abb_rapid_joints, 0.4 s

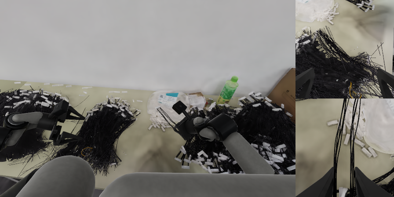R joints 15 35 -21 -141 1 68 -20, 426 -69 123, 44 40 -80, 67 -75 -1, 29. L joints 40 67 43 -112 33 -7 -85, 372 327 197, 16 -80 -58, -98 -19 0, 90. Torso joints 700. Base. Camera 66 61 687, 69 1 -72, 1 -100 0
T_ROB_R: MoveAbsJ [15.5,35.4,-21.5,-141.0,0.9,67.6,-20.0], vmax, fine, tool0;
T_ROB_R: g_MoveTo 29.0;
T_ROB_L: MoveAbsJ [39.9,66.8,42.5,-112.4,33.0,-6.7,-85.4], vmax, fine, tool0;
T_ROB_L: g_MoveTo 89.5;
Set_torso [700.3];
Set_base [0.0,0.0,0.0];

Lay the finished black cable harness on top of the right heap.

T_ROB_R: MoveAbsJ [14.2,39.8,-14.0,-141.7,8.0,68.0,-22.1], vmax, fine, tool0;
T_ROB_R: g_MoveTo 0.0;
T_ROB_L: g_MoveTo 89.4;
